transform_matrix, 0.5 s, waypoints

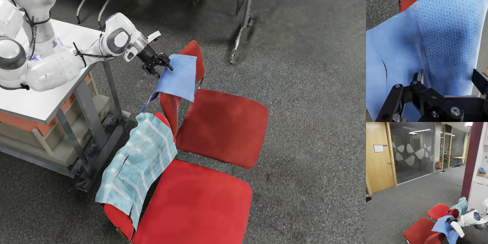R 519 127 739, 67 2 -74, 74 9 67, 80. Camera 938 -782 1705, -21 56 -80, 94 35 0
matrix: -0.082 0.740 0.668 0.519 0.995 0.094 0.019 0.127 -0.049 0.666 -0.744 0.739; gripper: 0.080

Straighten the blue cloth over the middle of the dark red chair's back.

matrix: -0.083 0.740 0.667 0.530 0.995 0.094 0.019 0.127 -0.049 0.666 -0.745 0.738; gripper: 0.074
